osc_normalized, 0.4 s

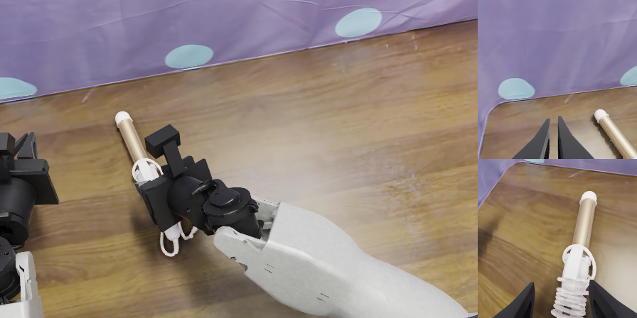R 488 125 98, 61 46 -64, 39 -88 -26, 47. L 562 281 177, 91 -22 -35, -23 -97 1, 7. Camera 174 71 966, 34 -9 -94, -25 -97 0

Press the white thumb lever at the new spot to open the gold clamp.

[0.096, 0.027, -0.149, -0.010, -0.001, 0.002, 0.86, 0.000, 0.000, 0.000, 0.000, 0.000, 0.000, 0.84]
